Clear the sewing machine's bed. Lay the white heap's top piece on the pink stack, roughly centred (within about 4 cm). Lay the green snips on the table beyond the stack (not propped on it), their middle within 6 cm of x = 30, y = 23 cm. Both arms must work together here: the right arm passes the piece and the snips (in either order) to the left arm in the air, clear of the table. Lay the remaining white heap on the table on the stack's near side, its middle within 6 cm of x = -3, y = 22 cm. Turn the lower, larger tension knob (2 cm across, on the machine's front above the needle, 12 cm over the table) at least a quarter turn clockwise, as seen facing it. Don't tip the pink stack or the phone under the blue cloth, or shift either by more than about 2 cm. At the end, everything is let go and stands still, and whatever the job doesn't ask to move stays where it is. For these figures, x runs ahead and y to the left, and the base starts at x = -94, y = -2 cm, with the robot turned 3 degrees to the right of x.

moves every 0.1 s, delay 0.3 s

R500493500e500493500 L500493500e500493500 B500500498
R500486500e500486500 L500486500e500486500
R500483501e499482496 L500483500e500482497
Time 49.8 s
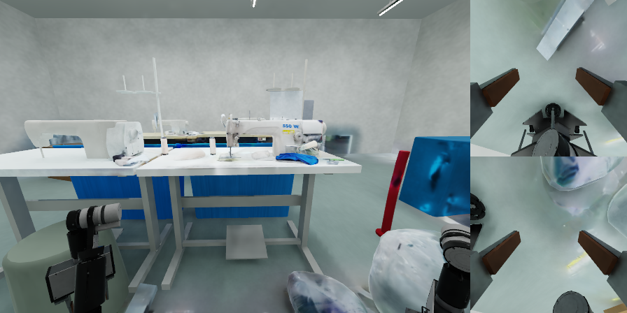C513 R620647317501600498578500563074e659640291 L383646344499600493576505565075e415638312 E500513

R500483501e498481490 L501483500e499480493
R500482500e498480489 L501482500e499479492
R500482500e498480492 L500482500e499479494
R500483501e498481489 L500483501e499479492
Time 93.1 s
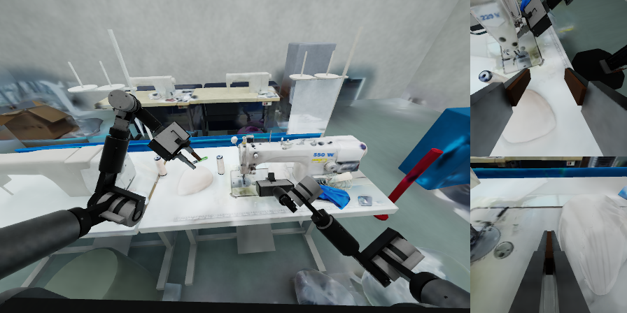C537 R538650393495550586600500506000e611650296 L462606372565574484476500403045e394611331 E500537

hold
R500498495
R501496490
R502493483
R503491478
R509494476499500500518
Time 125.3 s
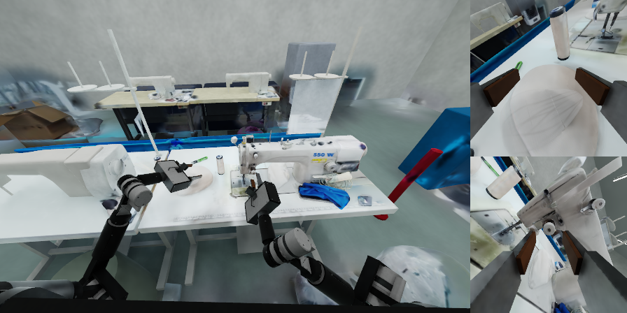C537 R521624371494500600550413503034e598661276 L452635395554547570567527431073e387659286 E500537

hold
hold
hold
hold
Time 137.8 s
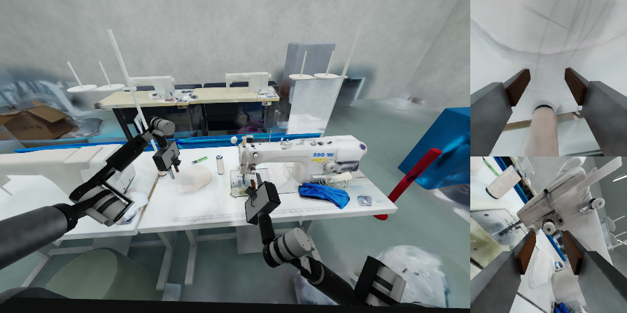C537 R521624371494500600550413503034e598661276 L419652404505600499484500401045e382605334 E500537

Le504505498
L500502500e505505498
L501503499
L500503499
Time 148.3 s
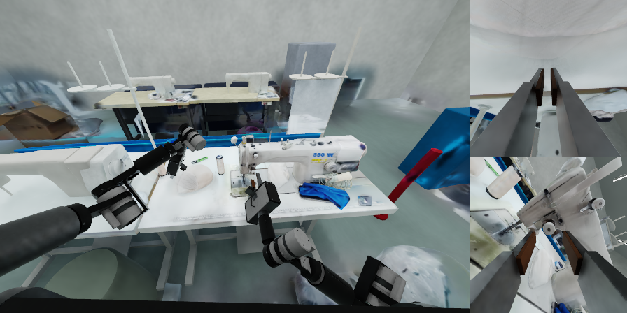C537 R521624371494500600550413503034e598661276 L417650400458591501498500400008e399603335 E500537

L500504500
L500502500
hold
hold
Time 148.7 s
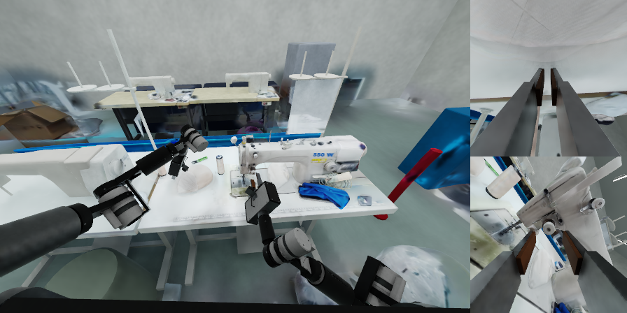C537 R521624371494500600550413503034e598661276 L418652400458591501498500400008e400603335 E500537

L500500499500498500500
L500500499500496500500
L500500499500495500500
L500500499500494500500
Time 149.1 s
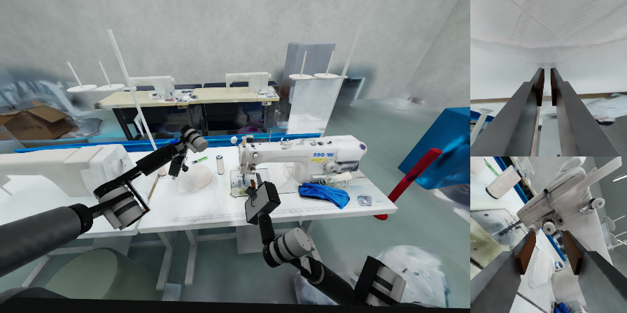C537 R521624371494500600550413503034e598661276 L418652400458591500499500400008e401603335 E500537

L500499499500494500500
L500499499500494500500
L500500498500494500500
L501500498500494500500
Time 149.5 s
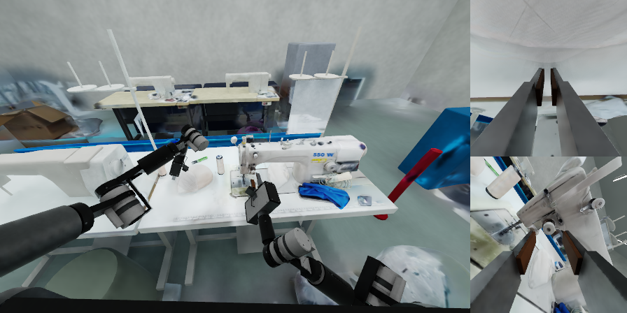C537 R521624371494500600550413503034e598661276 L418652399458591497507500400008e402602335 E500537

L501499499500494500500
L500499499500494500500
L500500499500494500500
L500500499500495500500
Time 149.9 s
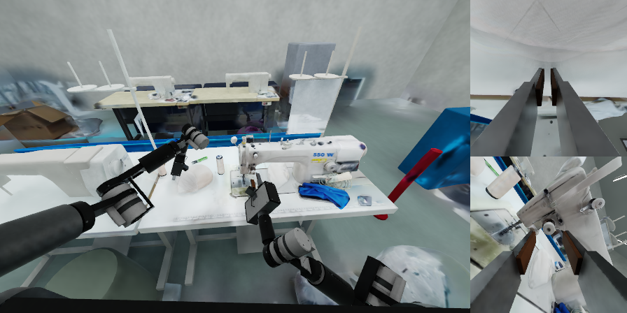C537 R521624371494500600550413503034e598661276 L418652399458591493516500401008e404601335 E500537

L500499499500496500500
hold
hold
hold
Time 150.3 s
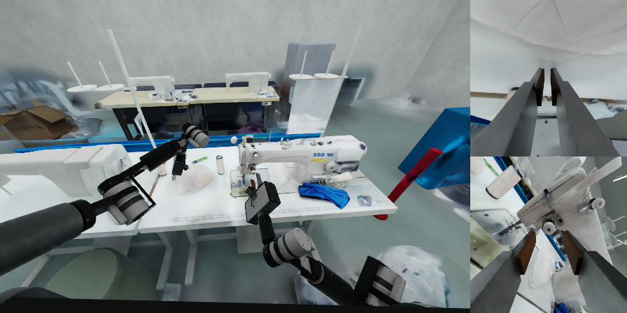C537 R521624371494500600550413503034e598661276 L418652398459591490523500403008e405599335 E500537

hold
L498498498
L496496497
L498497491501495497506
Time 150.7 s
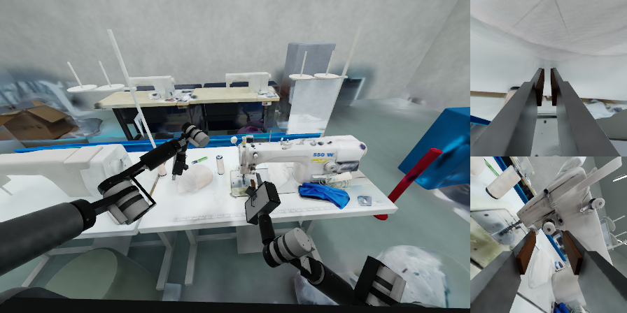C537 R521624371494500600550413503034e598661276 L418652398459591490523500403008e405599335 E500537

L501498485502491494506
L503499483503488493511
L504500482503487492509
L507502485503488492507
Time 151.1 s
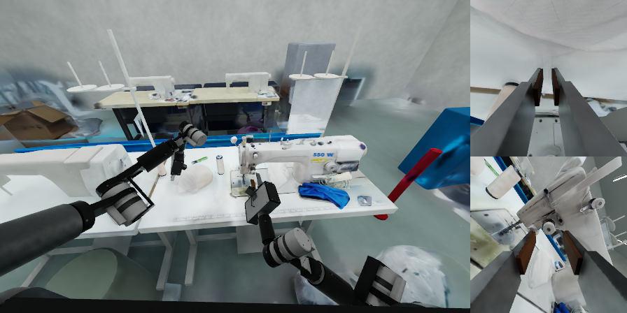C537 R521624371494500600550413503034e598661276 L417651394464592489530501405013e402603334 E500537

L508502489503489494500
L510502491503490495505
L511502492503491495500
L509501496502494496500
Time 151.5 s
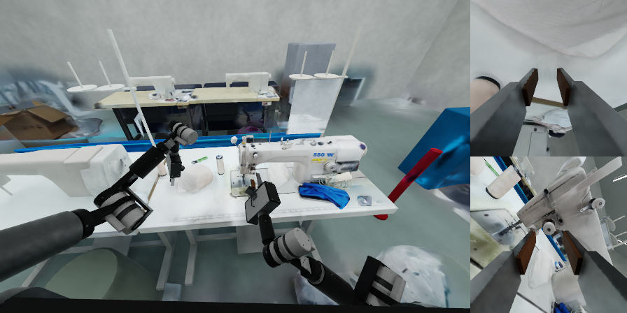C537 R521624371494500600550413503034e598661276 L420651388476596488548501412026e399611331 E500537

L507500500501497498500e498498501
L507499503e498493504
L505498504
L506498504
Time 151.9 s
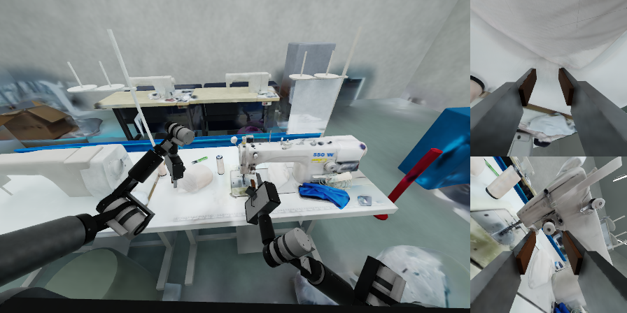C537 R521624371494500600550413503034e598661276 L424651386483598489556500417029e400614330 E500537

L506498504
L505498504
L504498503
L502499501
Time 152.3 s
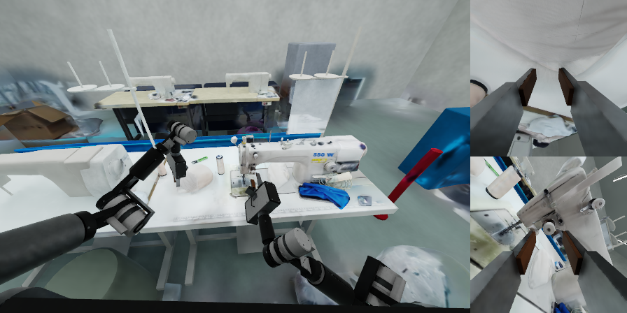C537 R521624371494500600550413503034e598661276 L426651388482598489556501417029e401612331 E500537

Le496497502
Le495497502
hold
hold
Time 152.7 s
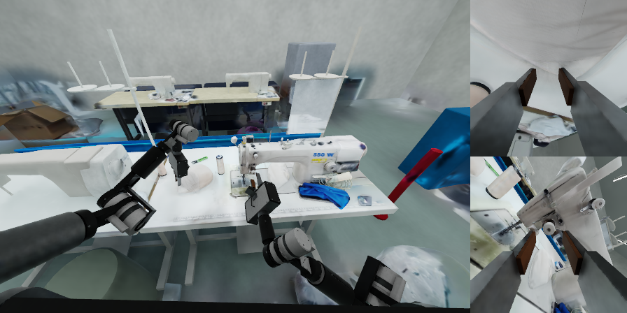C537 R521624371494500600550413503034e598661276 L428650388483598489556500417029e402611331 E500537

hold
hold
hold
hold
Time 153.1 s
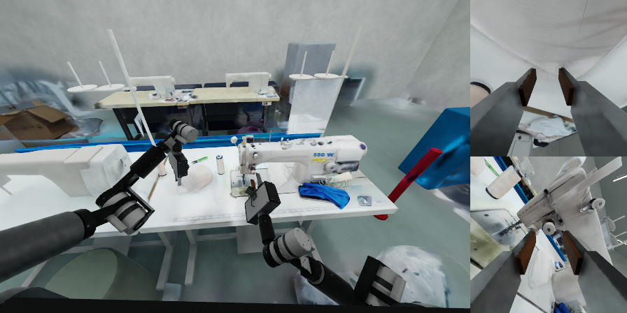C537 R521624371494500600550413503034e598661276 L428650388482598489556501417029e401610331 E500537

hold
L501499501
L502499502
L504498504
L506497505
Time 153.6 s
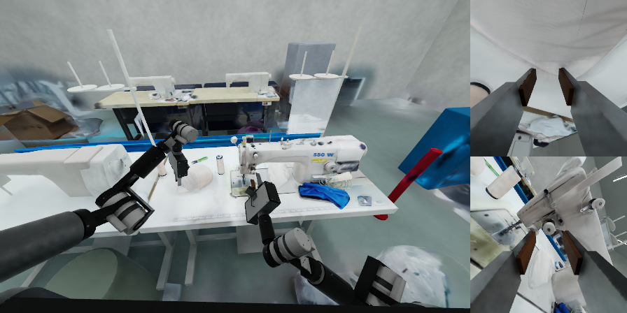C537 R521624371494500600550413503034e598661276 L428650389482598489556501417029e401610332 E500537

L505496504
L504495503
L501492500500501499500
L498488496501501498500e489499501
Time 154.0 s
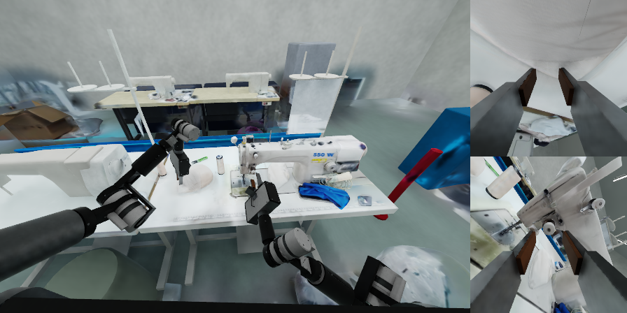C537 R521624371494500600550413503034e598661276 L429649390482598489556501417029e402608333 E500537

L507481496506503489514e482511497
L517476496511505482514
L520475496512506480516
L520474496512506480511
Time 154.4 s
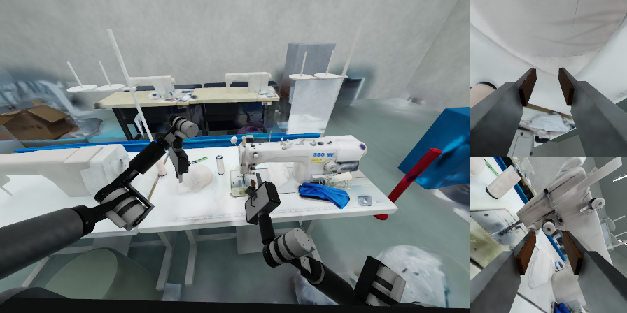C537 R521624371494500600550413503034e598661276 L431643389490599493554500416039e399609332 E500537

L522469496512505479513
L523464497511506479509
L525458499511507479510
L527453500510506479507
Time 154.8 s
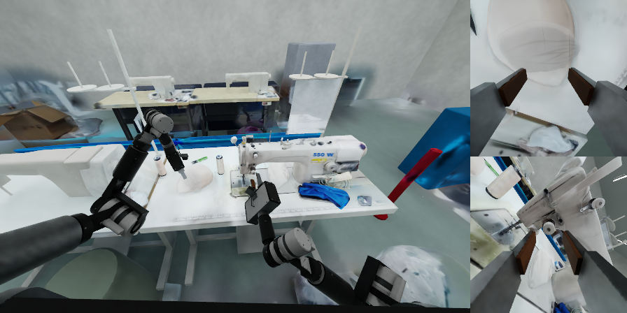C537 R521624371494500600550413503034e598661276 L440631387522597511547499412060e396616329 E500537

L521462500507505484506
L515472500506504488500
L508486500503502494500
L502497500e495499501
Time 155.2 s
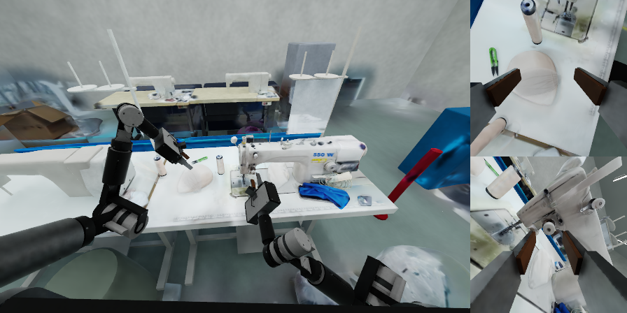C537 R521624371494500600550413503034e598661276 L451614387550585520538499408072e397619327 E500537

Le494499501
hold
hold
hold
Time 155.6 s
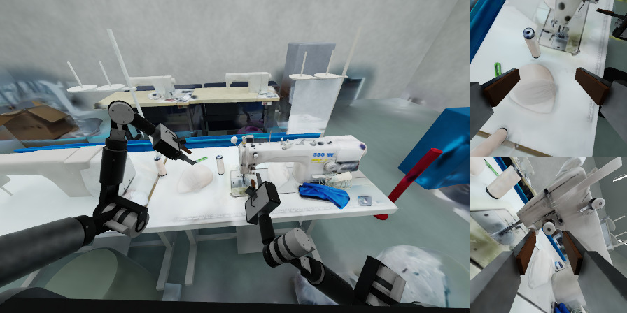C537 R521624371494500600550413503034e598661276 L453610387554581521537499407073e397618327 E500537

R499500503
R499500505
R499499509
R498499513
R498499514
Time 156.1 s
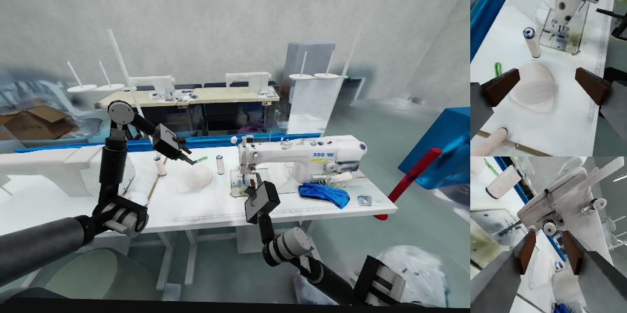C537 R520624372494500600550413503034e598661277 L453610387554581521537499407073e396618327 E500537

R499499514
R499499511
R499499508
R500500504
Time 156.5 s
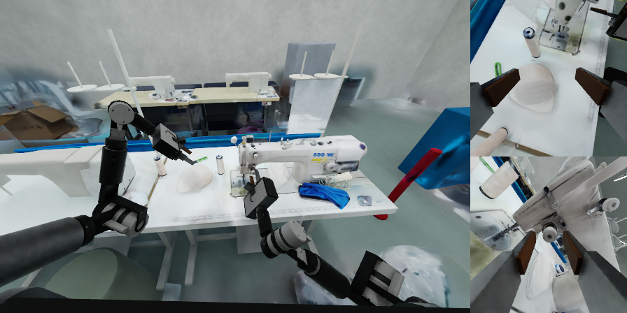C537 R520624378494500600550413503034e597660280 L453610387554581521537499407073e396618327 E500537

hold
R500500500500500500479
R500499500500500500479
R500499500500500500492
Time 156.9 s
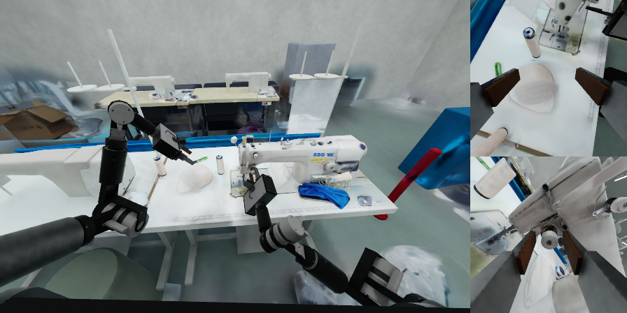C537 R520624380494500600550413503034e597659281 L453610387554581521537499407073e396618327 E500537

R500500500500500500494
R500500500500500500494
R500500500500500500494
R500500500500500500504
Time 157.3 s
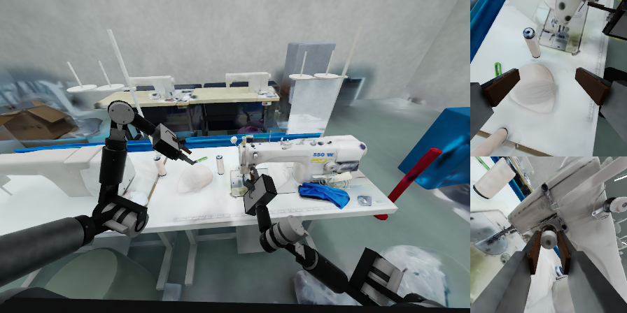C537 R520624380494500600550413503019e596659280 L453610387554581521537499407073e396618327 E500537

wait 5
R500500500499500512500
R500500500498500523500
R500500500497500533500
R500500500497500540500
R501500500497500542500e491504485
R501500500496500542500e492503488
R500500500496500541500
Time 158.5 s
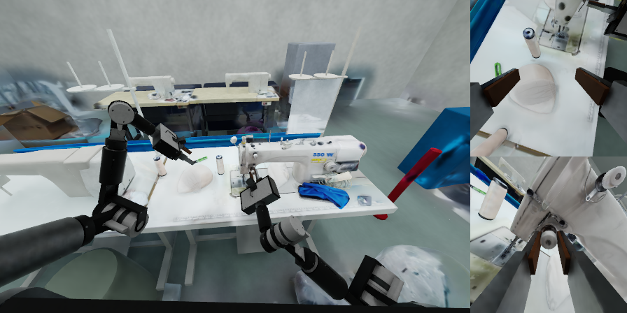C537 R519624380494500600585447505019e593661275 L453610387554581521537499407073e396618327 E500537

R500500500498502542500
R501500500498502542500
R501500500498500542500e495501492
R500500500497499542500e498500496
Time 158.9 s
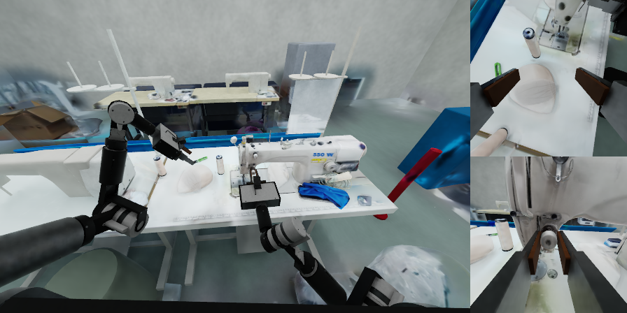C537 R519624380495499600599511505019e589663268 L453610387554581521537499407073e396618327 E500537

R500500501497500541500
R501500501498501534500
R501500500499501527500e496499497
R501500500499501514500e502499504
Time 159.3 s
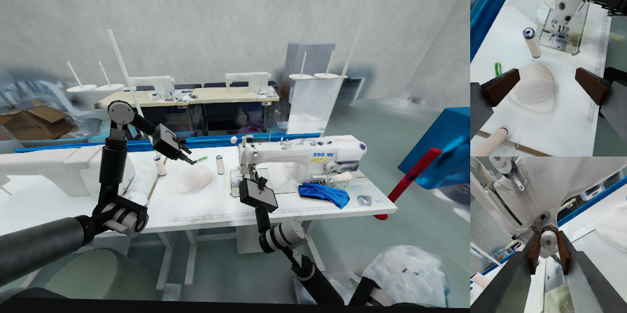C537 R519624380495499600572569504019e585663262 L453610387554581521537499407073e396618327 E500537

hold
hold
hold
R500500500500500500521
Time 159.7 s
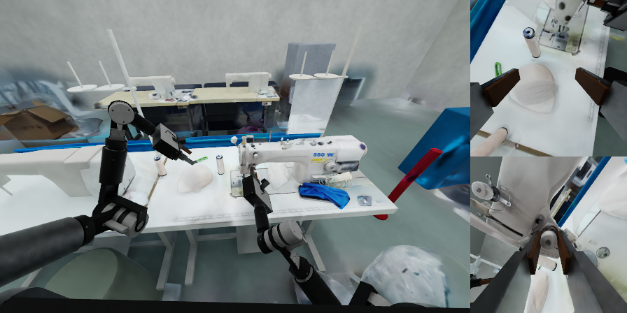C537 R519623380497498600554584503019e582663260 L453610387554581521537499407073e396618327 E500537

R500500500500500500521
R500499500500500500508
hold
hold
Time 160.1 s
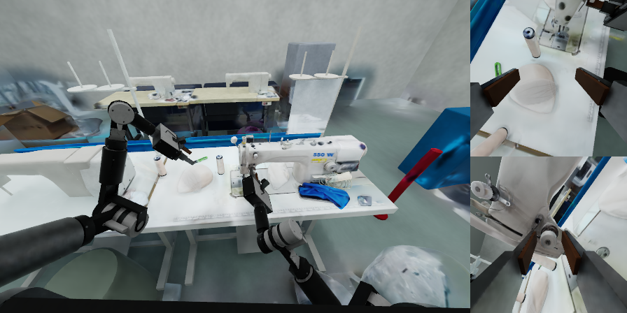C537 R519624380497499600554584503039e582663260 L453610387554581521537499407073e396618327 E500537

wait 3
R500500492
R501500484
R503502476499499499500e512505492
R505503471499499498500e516506492
R510505481493497491500
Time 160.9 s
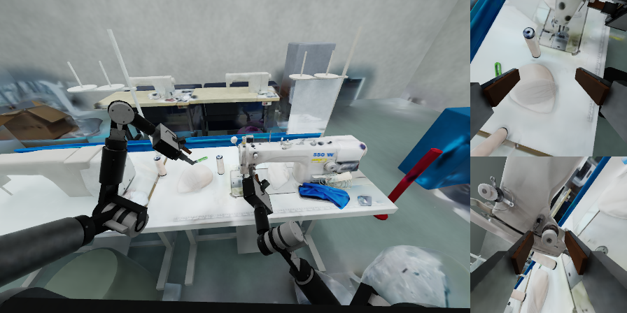C537 R519623377497498600554584503039e583664259 L453610387554581521537499407073e396618327 E500537

R514508491487495484500
R517507496487495483505
R518507498487495483505
R518506499487495484500e508493528
